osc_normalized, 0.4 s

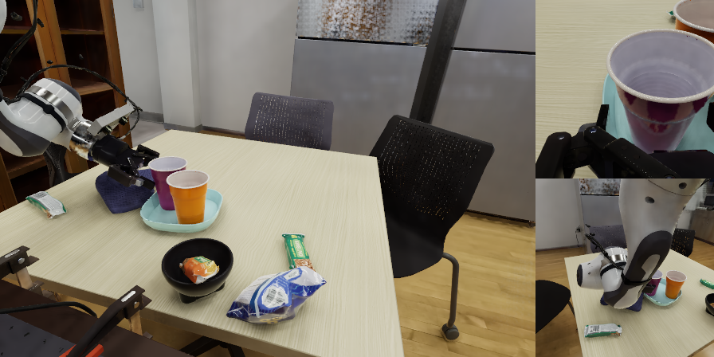R 578 118 79, 20 -88 -43, -98 -19 -5, 88. Camera -2 -345 421, 86 28 -43, 33 -94 5

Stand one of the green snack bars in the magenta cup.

[-0.027, -0.060, 0.369, 0.024, 0.003, -0.107, -0.55]
